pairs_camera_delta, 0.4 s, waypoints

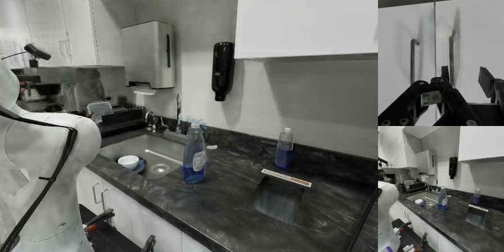R 361 -313 316, 64 28 71, -67 -25 70, 45. Camera 558, 1 -96 -27

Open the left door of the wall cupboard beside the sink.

position x=+9 y=-17 z=-4 rotation rx=-1.8 ry=+1.8 rz=-1.0 grip=-1
